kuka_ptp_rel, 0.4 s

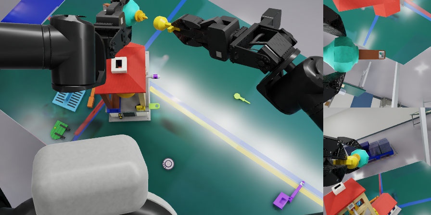R joints -96 -78 86 -119 160 7 -35, 492 -120 435, 45 76 -47, -50 -22 -84, 10. L joints 44 162 60 -111 -88 -52 -21, 563 8 377, 76 -15 -63, 64 6 76, 69. Camera 78 -111 1114, 29 2 -96, 6 -100 0

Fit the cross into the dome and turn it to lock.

R: PTP_REL {A1 0.33, A2 1.16, A3 0.02, A4 0.22, A5 3.57, A6 1.65, A7 2.18}
R: GRIP(0.0)
L: GRIP(27.4)
